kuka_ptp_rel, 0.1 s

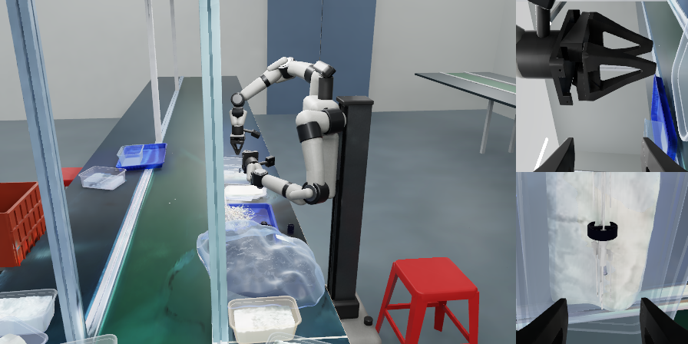R joints -91 66 -104 -88 -50 -53 -24, 323 -341 160, 0 0 -100, 17 99 0, 37. L joints 2 28 -48 -120 -79 -29 1, 295 -182 189, 16 -98 8, 2 -8 -100, 35. Camera 449 1797 833, -10 -93 -34, -99 10 0

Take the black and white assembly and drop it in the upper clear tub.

R: PTP_REL {A1 0.07, A2 -0.09, A3 0.04, A4 0.10, A5 -0.01, A6 0.02, A7 0.03}
R: GRIP(37.7)
L: PTP_REL {A1 -0.14, A2 -0.01, A3 0.17, A4 0.03, A5 0.11, A6 -0.14, A7 0.03}
L: GRIP(35.7)
